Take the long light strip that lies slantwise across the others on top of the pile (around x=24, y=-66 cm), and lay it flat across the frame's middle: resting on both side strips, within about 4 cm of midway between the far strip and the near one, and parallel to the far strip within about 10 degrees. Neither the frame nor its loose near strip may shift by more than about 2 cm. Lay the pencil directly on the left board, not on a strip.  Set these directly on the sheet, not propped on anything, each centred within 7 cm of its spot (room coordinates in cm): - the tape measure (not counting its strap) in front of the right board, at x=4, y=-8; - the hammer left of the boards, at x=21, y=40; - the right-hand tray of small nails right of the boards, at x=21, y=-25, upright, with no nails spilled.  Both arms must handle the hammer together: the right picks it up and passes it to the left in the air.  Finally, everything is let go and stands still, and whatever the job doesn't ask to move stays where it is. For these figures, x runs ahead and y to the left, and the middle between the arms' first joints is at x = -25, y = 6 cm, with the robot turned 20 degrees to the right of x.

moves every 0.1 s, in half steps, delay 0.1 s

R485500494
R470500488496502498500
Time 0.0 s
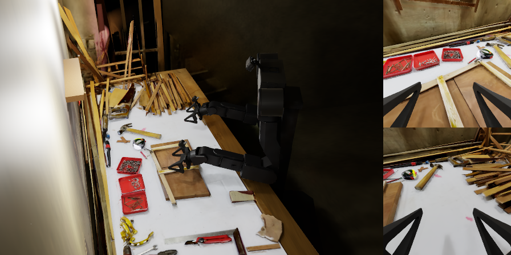C534 R489785702408538510511500599099e607781698 L472782591407535513514498599099e590781565

R440498476493502495489
R416496462492502496489
R396498450489502496483
R389506445488504492489
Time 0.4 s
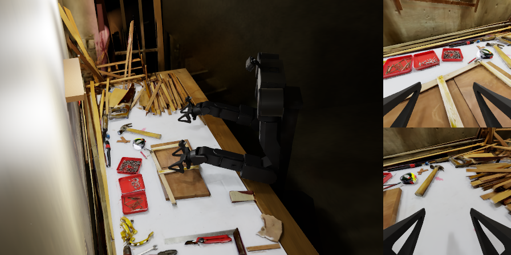C534 R475784697410542511513504599082e593781695 L472782591407535513514498599099e590781565

R385506443487504490483
R384506442487502490489e377474481
R385508446488502492483e379466490
R385510443488500489489
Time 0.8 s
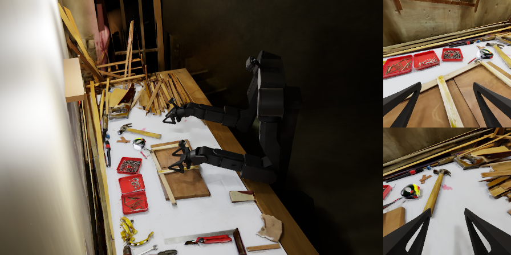C534 R455783689412547511517510598063e573778689 L472782591407535513514498599099e590781565

R403526452489500483490
R415536455488498482500
R447544479492498481500e433460513
R468544492495498481500e452468523
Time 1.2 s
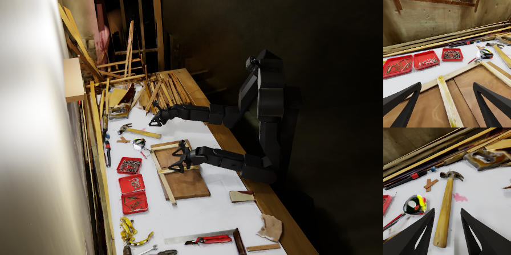C534 R437786682417555507519516597050e554770687 L472782591407535513514498599099e590781565

R486524501502498490500
R496514511
R498504510
R498502510
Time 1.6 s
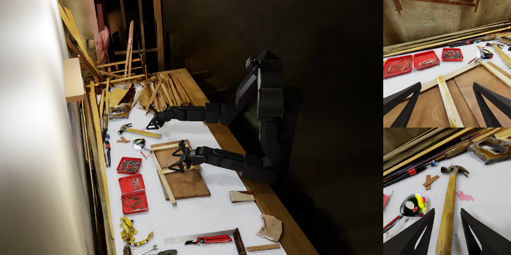C534 R434790680420560506519516597050e549767689 L472782591407535513514498599099e590781565

R498502510
R498498507
R497498503
hold
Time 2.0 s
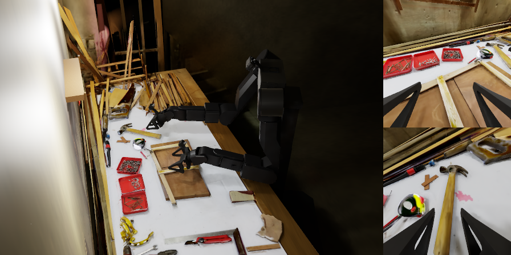C534 R434790681420560506519516597050e548767689 L472782591407535513514498599099e590781565

hold
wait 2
R484508503497502497500
R467518504497506493500
R450528505493510485500
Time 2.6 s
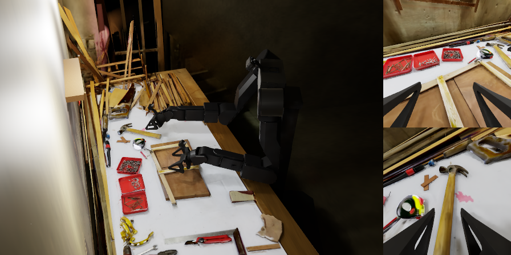C534 R431792683421561508522516596050e544763689 L472782591407535513514498599099e590781565

R445538495488510482500
R458546483487510480500
R472554479487510477500e425418493
R494554479491504482493e452444498
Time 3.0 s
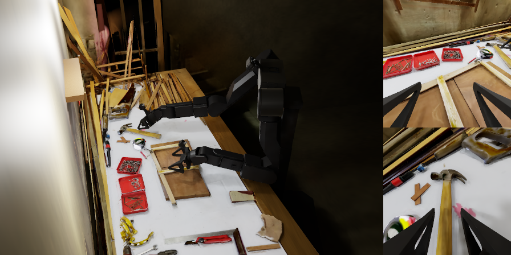C534 R421795685427568509532521592050e532753689 L472782591407535513514498599099e590781565

R507542489503496487493
R511534491501498494491
R511530491502498496494
R504514489
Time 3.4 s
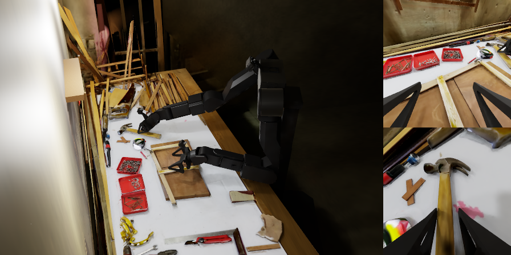C534 R421803685432573509534521592038e526746690 L472782591407535513514498599099e590781565

R502508490
R504506489499498498461
R504508489499500498461
R502504490500500500471
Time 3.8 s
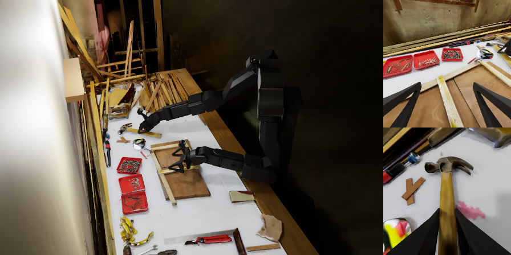C534 R420802684431572508533521592029e526746690 L472782591407535513514498599099e590781565

R505508491500500497471
R504506489499500498471
R504488492
R504472492
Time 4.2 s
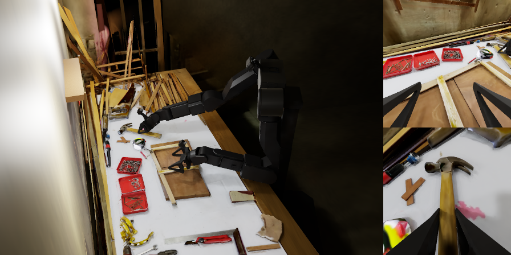C534 R421802684433574509535521592030e527747689 L472782591407535513514498599099e590781565

R505452493
R501430494501498507490
R501406494503498513490
R503384497504498515490
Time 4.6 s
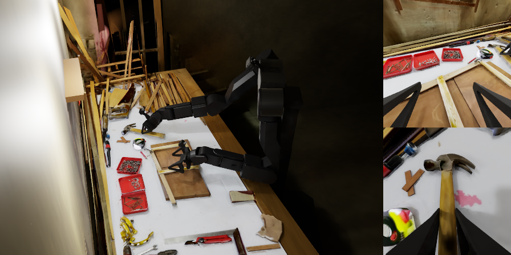C534 R428800682439579507536520591029e532753689 L472782591407535513514498599099e590781565

R495382497505498519490e513512523
R487392503505498522490e504500527
R484422513507496515490
R487450513504500512490
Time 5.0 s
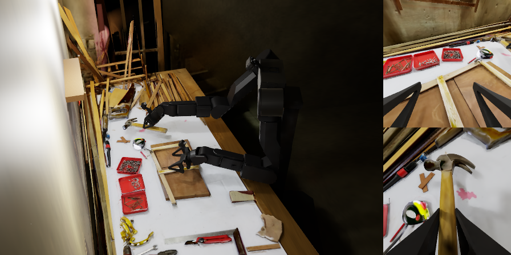C534 R429789680436577507534521592029e535756691 L472782591407535513514498599099e590781565

R486464508503500510490
R487464506503500510490
R485462507503500510490
R485462504503498510490
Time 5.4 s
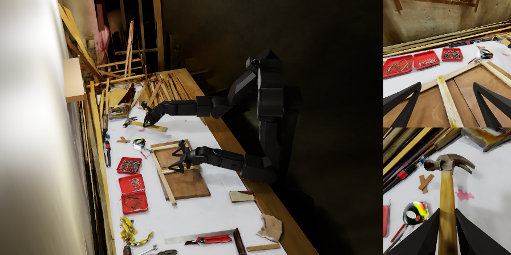C534 R429788681435576507535521591029e535756691 L472782591407535513514498599099e590781565

R487468506503498507490
R489476506
R492484506
R495488504
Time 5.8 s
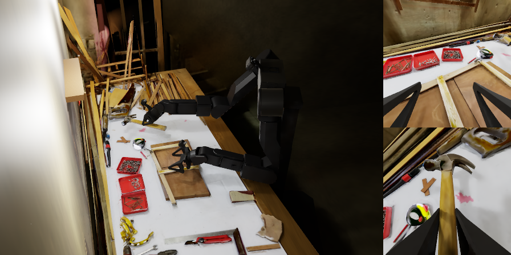C534 R428785682433574508534521592029e535756692 L472782591407535513514498599099e590781565

R497494500
hold
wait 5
R508494491490498503490 L496496508507504497500
R516490485482496507490 L494490518518510493500
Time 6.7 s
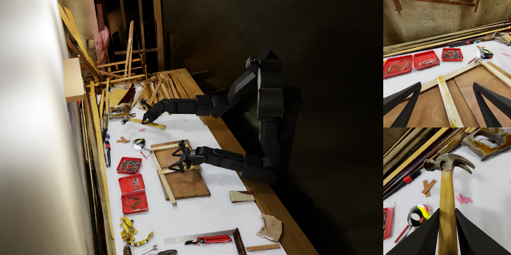C534 R428784681432573507533521592029e536756692 L472782592408536514514497599099e589781565

R535482470466492515490 L484476528531518491493
R550482463453490518490 L474464531541522487493
R557474459447490520490e575558504 L467458529544524488491
R557468459444490522490e574552502 L467466529546524484494
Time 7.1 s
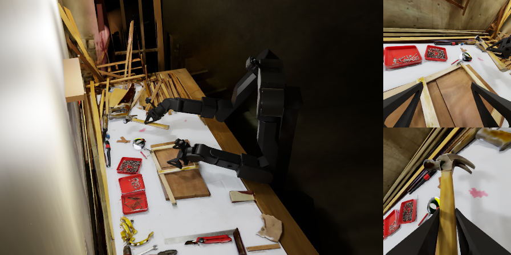C534 R435779671425563479522553582029e546765691 L470776603418536544531462587089e583781565

R555456460449488526490 L471476531545526482491
R557458459445488524490 L469474535547526482494
R559466455444488522490 L469478532546526481491
R559468442441486522490e567534475 L468476534546526481494
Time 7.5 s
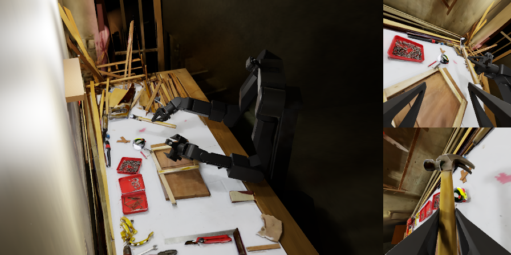C534 R444771665420539455504578562029e557772691 L467770611433526569539433563079e573781566

R561466435441484522490e564530477 L469478538549526478491
R560472444448486521490 L469478541551526480494
R557474449447486517490 L469478551552526479491
R553478447449488516490e546516474 L470480558551528477495
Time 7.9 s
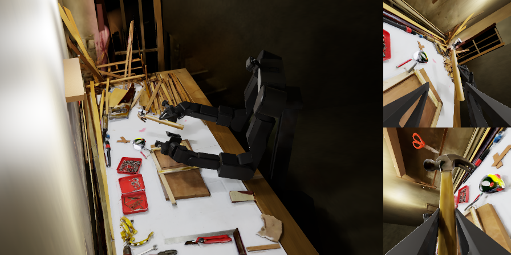C534 R456762653423500437482596521029e569778686 L462762621455500589537409519065e560778571

R538484461462492513490e530510499 L468484569548526480495
R531506468480490503490 L466490579545524479500
R517518489487494497490 L474498570535518482500
R509520495493498495490e507502525 L478504556521512488500e460484514
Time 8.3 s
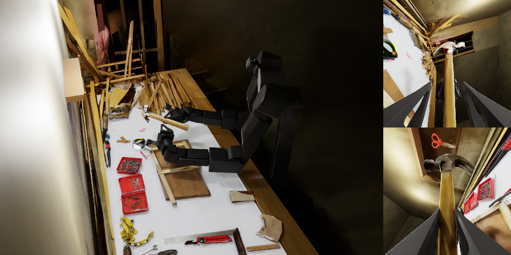C534 R461757647426482435473596503029e573779685 L457759634470477592526405485060e550776579

R506516498495498497490e506500526 L490504526511506494500e478490492
R510518497 L497512513497506497500
R504510499 L494504492
R505508496 L494502492
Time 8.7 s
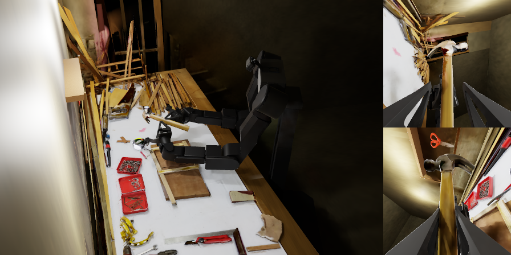C534 R462758648427482435474597502029e573779687 L456759639472472592522405478060e547775582

R503508497 L495498494
R502508496 L495498494
R502504496 L496498495
L497500497
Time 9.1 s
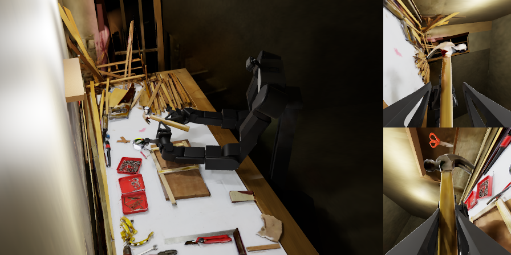C534 R462759648427482435475597501029e574779687 L456759638472472592522405478060e547774581

hold
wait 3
L494494518
L488490533
L484484557
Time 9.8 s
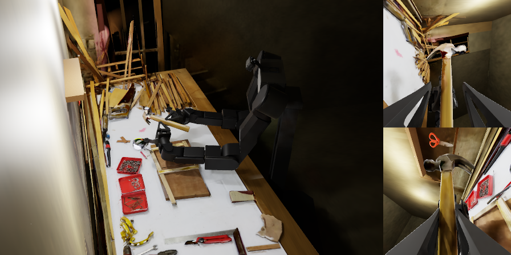C534 R462759647427481435475597500029e574779687 L455759638471473592523405479060e545774581

L485482577
L493484580e473486524
L497486567e476486512
L501496543
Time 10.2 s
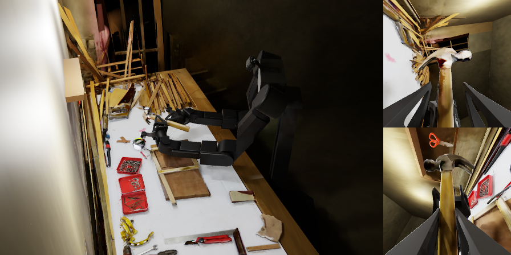C534 R462759647427481435475597500029e574779687 L451755649471472592523405479060e540771585

L499498527
L502498519
L504500515
L506500513
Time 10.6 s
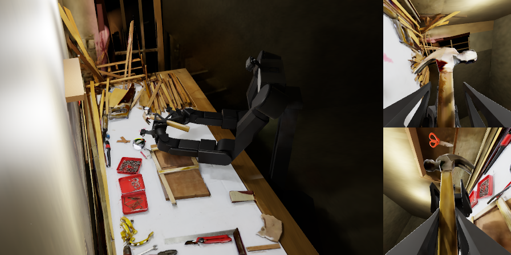C534 R462759647427481435475597500029e574779687 L450755651471473592523405479060e538770585

L506500513
L506500513
L506500513
L506498513
L503498510
L502500506500500500460
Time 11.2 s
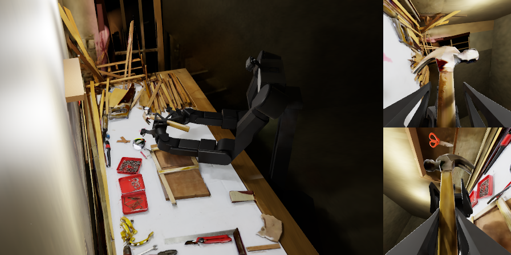C534 R462759647427481435475597500029e574779687 L450755653472473592523405479060e538770586

L501500502500500500460
L501500502500500500460
L501500502500500500475
L501498502500500500475
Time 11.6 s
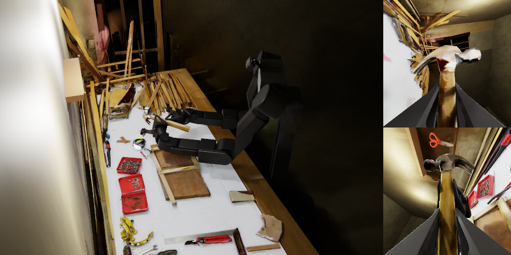C534 R462759647427481435475597500029e574779687 L450755653471473592523405479025e538770586

L501498502500500500475
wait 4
R500500500500500500531
R500500500500500500531
R500502500500500500527
R498516501502500496508 L499494498
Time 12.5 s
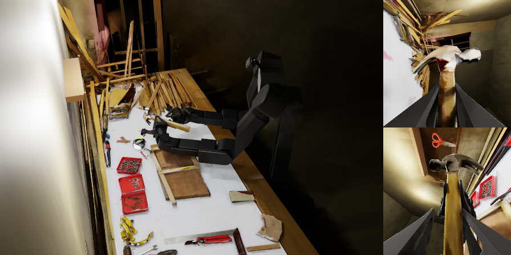C534 R462757647427479435473596500058e574779687 L451756654471474592521404480025e539770586

R498518501 L497490497
R498514501 L497490497
R498514501 L496490498
R500514503 L496490498
R500510503 L497492500
